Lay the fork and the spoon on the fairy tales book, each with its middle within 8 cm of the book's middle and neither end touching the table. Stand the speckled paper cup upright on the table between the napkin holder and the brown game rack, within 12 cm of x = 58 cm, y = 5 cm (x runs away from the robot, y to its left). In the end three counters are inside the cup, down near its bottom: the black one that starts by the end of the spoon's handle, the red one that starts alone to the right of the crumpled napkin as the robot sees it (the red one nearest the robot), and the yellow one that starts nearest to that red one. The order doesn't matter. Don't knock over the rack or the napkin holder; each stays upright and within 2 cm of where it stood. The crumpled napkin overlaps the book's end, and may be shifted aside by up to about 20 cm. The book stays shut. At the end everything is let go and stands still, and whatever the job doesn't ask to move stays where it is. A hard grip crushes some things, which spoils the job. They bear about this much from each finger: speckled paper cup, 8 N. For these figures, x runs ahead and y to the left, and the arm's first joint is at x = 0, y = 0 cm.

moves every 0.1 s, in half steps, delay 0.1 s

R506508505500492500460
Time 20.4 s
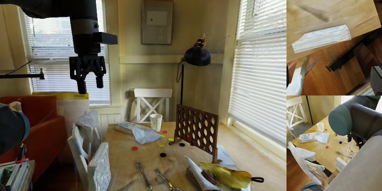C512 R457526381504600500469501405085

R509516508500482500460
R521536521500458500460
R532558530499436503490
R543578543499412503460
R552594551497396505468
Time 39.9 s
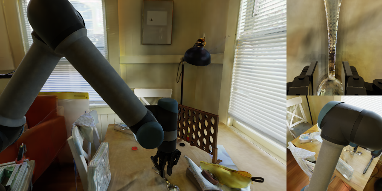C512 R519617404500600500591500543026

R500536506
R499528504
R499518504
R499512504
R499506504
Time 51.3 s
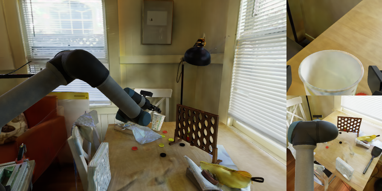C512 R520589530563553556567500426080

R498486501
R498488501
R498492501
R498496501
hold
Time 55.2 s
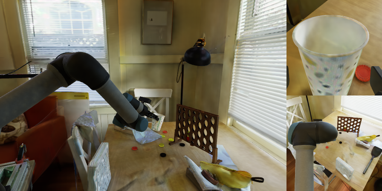C512 R516601526561560552564500423085

R535544531
R529542526
R526538521
R517530514
R509524508
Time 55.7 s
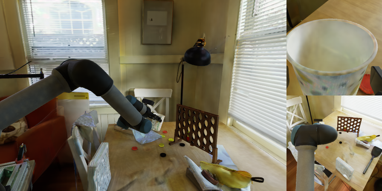C512 R521606531561560552564500423085

R504518505
R501516502
R500514500498500501494
R499514498498500501494
R501506502498500501494
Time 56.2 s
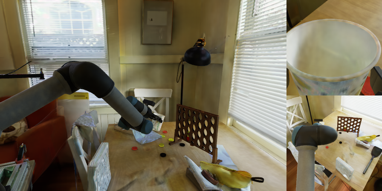C512 R522607532561560552564500423085

R503496503
R506484505
R506476506
R506464506501500497500
R506452506505500494500
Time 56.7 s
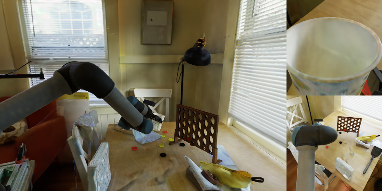C512 R523608532561561551564500423079

R506440505508500491500
R505432503511500488500
R503436503511500488500
R503442501511500488500
R503454501508500491500
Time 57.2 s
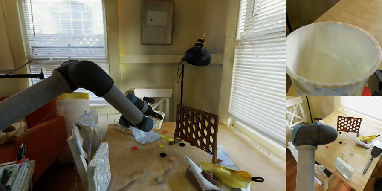C512 R523602533563557553564500423079

R500466500506500494500
R500474500
R500480500
R500482500
R500484500
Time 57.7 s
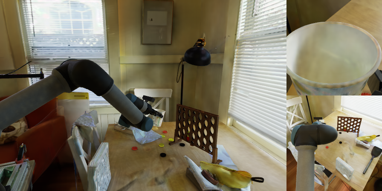C512 R524598533565554554564500423079

R500486500
R500490500
R500494500
hold
hold
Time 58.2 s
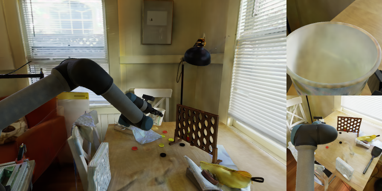C512 R524596533565553555564500423079

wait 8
R495480491498502501500
R491458480
R486432448498518501500
R482412417500532500500
R482420371500558500500
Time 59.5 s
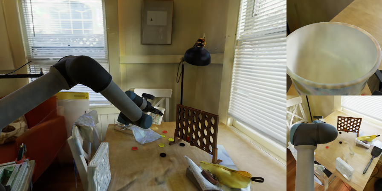C512 R523593530566553553563500422079

R482434336499580498500
R481452309499598498500
R482468290501610496500
R478480278501614496500
R476488273500616494500
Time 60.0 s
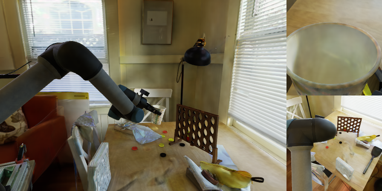C512 R521585506581554522526500403079

R473494269499614492500
R471500270497612490500
R467504271496608489500
R466510272494604489500
R466514272494600487500
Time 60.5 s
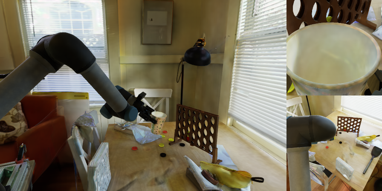C512 R517586471580552471467499406079

R464520272491598486500
R462524275489594487500
R460528275488592487500
R461534292488584489500
R462538308488576489500
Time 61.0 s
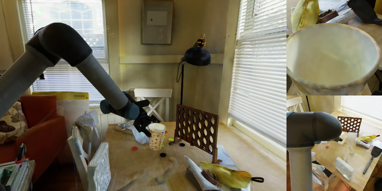C512 R512590438558546433425499434079

R470554352489558493500
R476570390492542494500
R485574431495526497500
R492578461497516499500
R496568480497508499500
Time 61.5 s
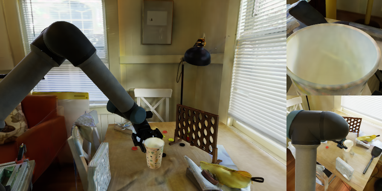C512 R508599417538541417409500459079

R497558490
R496546501
R496538508
R496526508
R498518507
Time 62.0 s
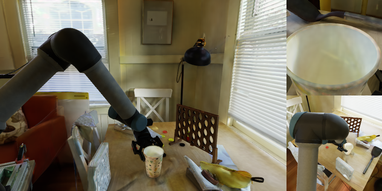C512 R507607415535540416408499461079

R497512505
R499508504
R499504504
R499504504
R499502503
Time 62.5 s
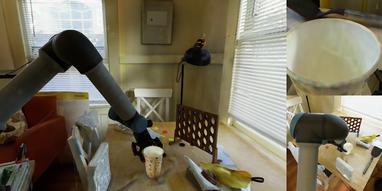C512 R507608415535540415408499461079

hold
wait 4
R500500500500500500506
R500500500500500500506
R492492515500500500506
R485484532500500500506
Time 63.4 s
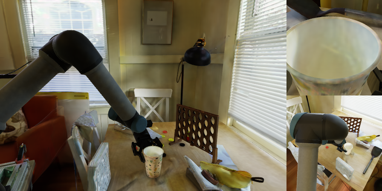C512 R507609416536540416408500461081

R472468565
R460452592
R465448610516508503500
R474450617530516509500
R500468605554530517460
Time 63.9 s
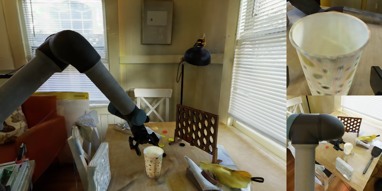C512 R503605425535541416408499462085

R522484590574540521460
R543498577588548520460
R558506570598554519490
R567510567603558514472
R576510566605560509487
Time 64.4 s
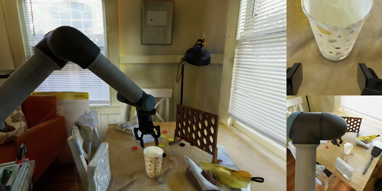C512 R505605438512572432402500482051

R579510565605562500500
R581508565604562497500
R578516559594558491500
R571526553584554488500
R554534539562540489500
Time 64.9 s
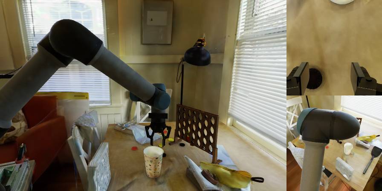C512 R515609448496597477401500514045

R539540525543528491500
R526532515525516494500
R514524506513510496500
R507514502506506498500
R504508499
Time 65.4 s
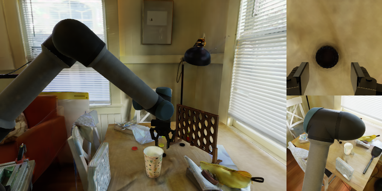C512 R521614452499600499404499528045

R501504497
R501504497
R501502496
hold
hold
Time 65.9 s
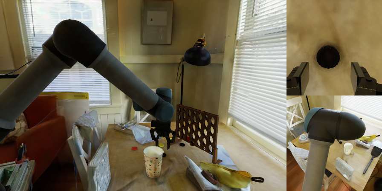C512 R521615452499600500404500529045

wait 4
R502520499
R506542498
R506552498
R504556499
R504544499
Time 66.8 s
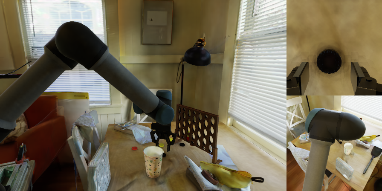C512 R522619451499600500404499529045

R502534499
R502522499
R500514500
R500508500
R500504500
